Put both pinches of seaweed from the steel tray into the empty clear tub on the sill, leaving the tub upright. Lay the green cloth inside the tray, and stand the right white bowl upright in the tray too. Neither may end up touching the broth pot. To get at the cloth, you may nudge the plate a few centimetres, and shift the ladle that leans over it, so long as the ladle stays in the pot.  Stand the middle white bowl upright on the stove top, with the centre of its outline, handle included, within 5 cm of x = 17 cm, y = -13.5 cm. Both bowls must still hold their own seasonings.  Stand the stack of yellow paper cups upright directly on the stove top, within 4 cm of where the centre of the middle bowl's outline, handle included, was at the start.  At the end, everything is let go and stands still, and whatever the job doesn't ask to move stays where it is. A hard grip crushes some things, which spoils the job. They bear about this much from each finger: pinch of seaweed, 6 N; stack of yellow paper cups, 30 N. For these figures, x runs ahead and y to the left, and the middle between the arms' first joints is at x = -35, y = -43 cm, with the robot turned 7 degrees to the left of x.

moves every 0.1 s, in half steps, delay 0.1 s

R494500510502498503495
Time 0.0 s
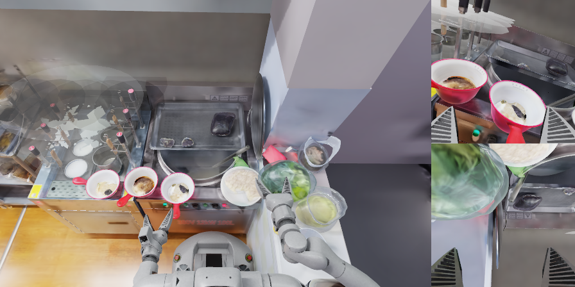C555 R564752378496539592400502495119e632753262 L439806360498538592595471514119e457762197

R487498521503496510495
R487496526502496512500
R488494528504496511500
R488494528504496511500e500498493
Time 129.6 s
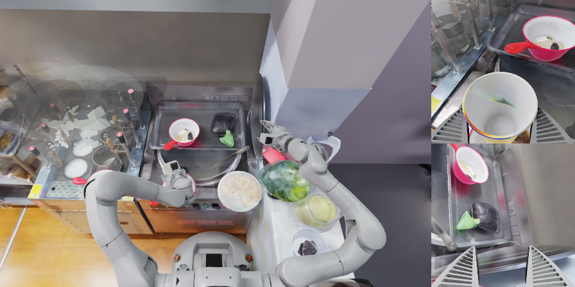C555 R559751443467557575513424563070e628729311 L448799410470573561591504540089e426675330

L428500495503484501500
L428502495503484501500
L429500497504484500500
L430500499504484500500
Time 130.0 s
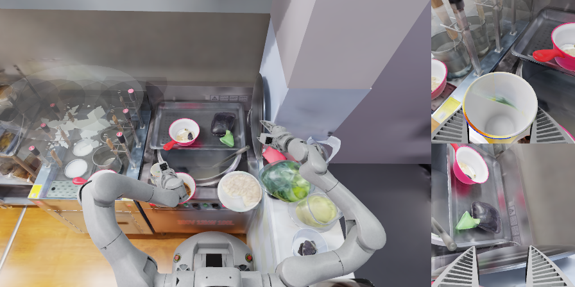C555 R559751443467557575513424563070e628729311 L432801408462571559586505550089e424674328

L432498502504486500500
L433508504504488500500
L433516504506488499500
L435520503504488500500
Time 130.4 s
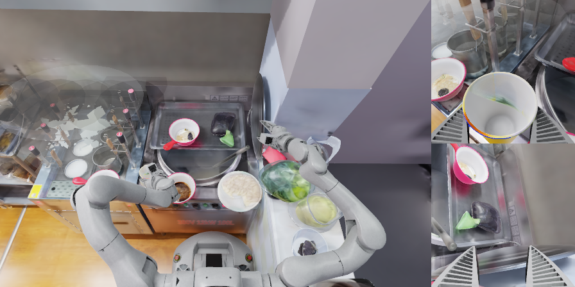C555 R559751443467557575513424563070e628729311 L418803407456570556581505558089e420676328

L445538501503492501500e494528517
L456552504503494501500
L462558501
L468562500
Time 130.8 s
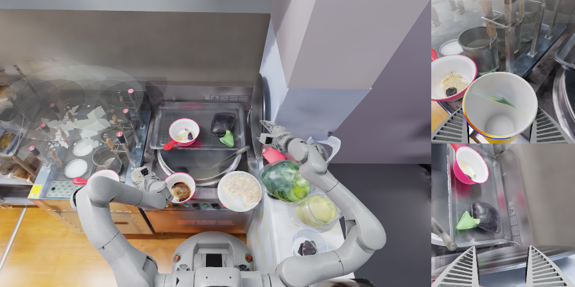C555 R559751443467557575513424563070e628729311 L408811406453569554578504563089e418682331

L472566500
L474566499
L481542499
L489536502
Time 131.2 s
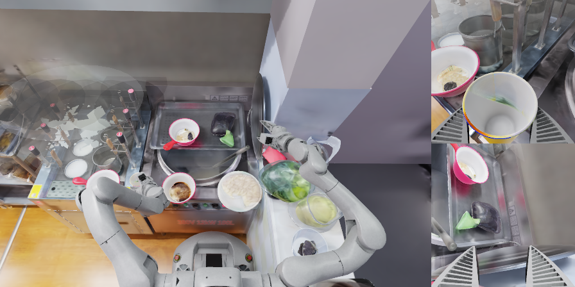C555 R559751443467557575513424563070e628729311 L403824406452570554577504563089e417692336

L494536506
L498538504
L499530505
L499522505
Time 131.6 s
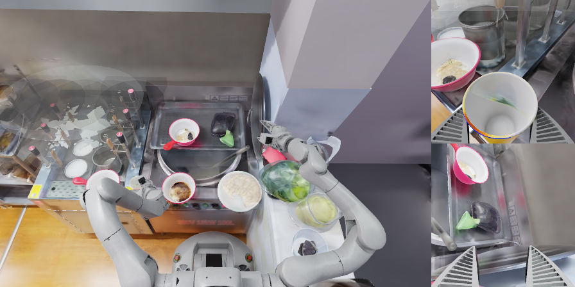C555 R559751443467557575513424563070e628729311 L401831405452570553577504564089e418698339

L500516507
L501512509
L501510509
L500508507
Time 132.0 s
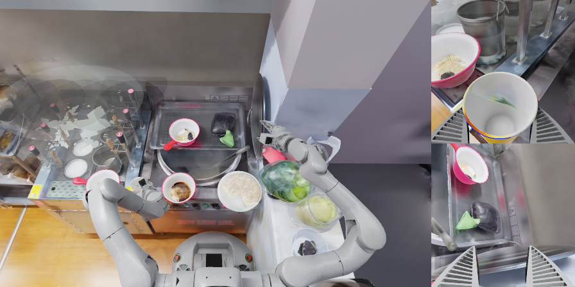C555 R559751443467557575513424563070e628729311 L401835405452570553577505564089e418701340

L502502508
L502502508
L501504509
L501506509
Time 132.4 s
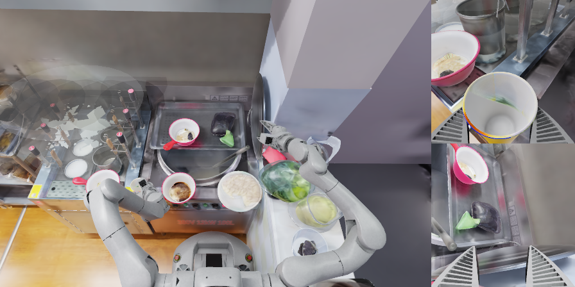C555 R559751443467557575513424563070e628729311 L401837405452570553577505564089e418703341

L503502510504500500516
L502498508503500501516
L502496508502500499510
L501496506e494500497
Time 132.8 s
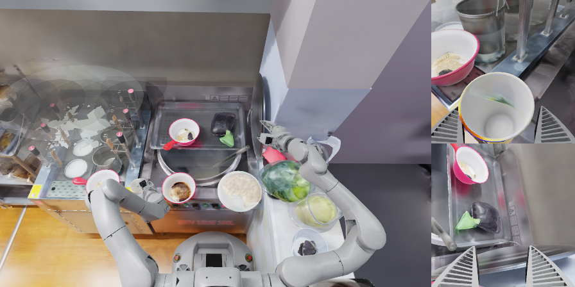C555 R559751443467557575513424563070e628729311 L401838405452569554577504564103e418704342

L500496507
L500496507
L500498504
hold
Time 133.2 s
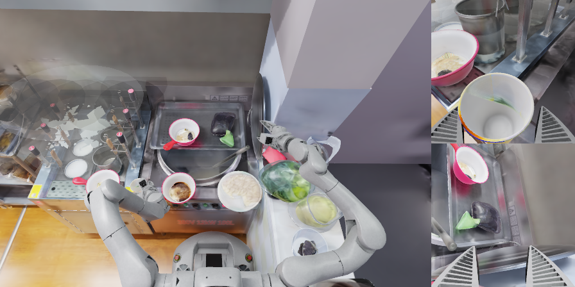C555 R559751443467557575513424563070e628729311 L401837406452569554577503564103e418704341

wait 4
L507476492
L513452483
L520422479
L524404477
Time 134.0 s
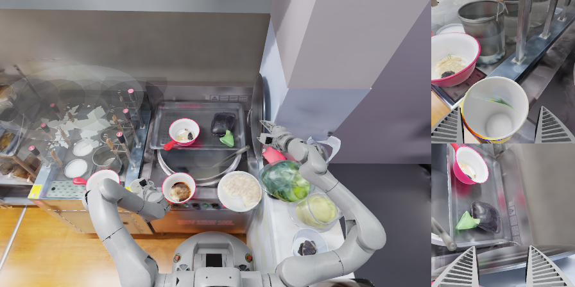C555 R559751443467557575513424563070e628729311 L403832403452570554577504564103e418699339

L525396479
L521396476
L508438482
L499478491e509476488
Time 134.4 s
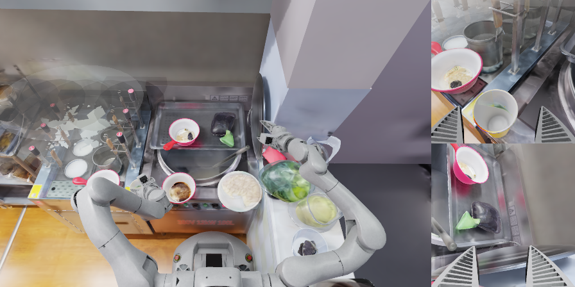C555 R559751443467557575513424563070e628729311 L408813400453569555578503563103e417684332

L494500490e509492499
L496500493
L495502491
L495504491
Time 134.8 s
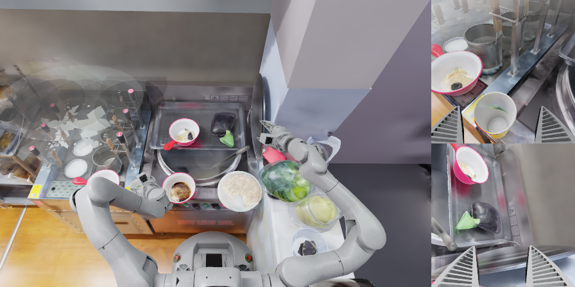C555 R559751443467557575513424563070e628729311 L408811400453569555578503563103e418681331

L496502493
hold
hold
hold
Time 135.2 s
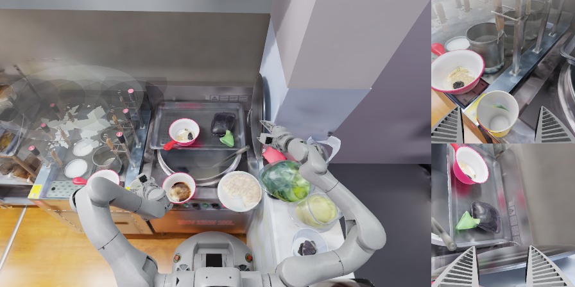C555 R559751443467557575513424563070e628729311 L408811399452569554577503564103e418681331

hold
hold
hold
hold
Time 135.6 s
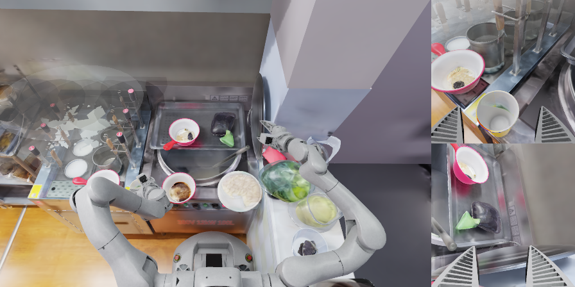C555 R559751443467557575513424563070e628729311 L408811399452569554577503564103e418681331

hold
hold
hold
hold
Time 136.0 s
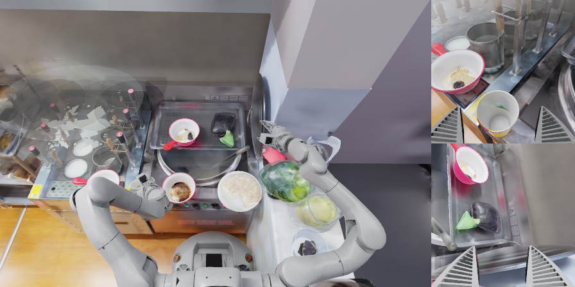C555 R559751443467557575513424563070e628729311 L408811399452569554577503564103e418681331

hold
hold
hold
hold
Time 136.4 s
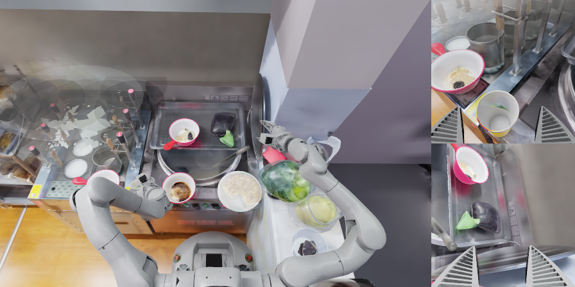C555 R559751443467557575513424563070e628729311 L408811399452569554577503564103e418681331

done
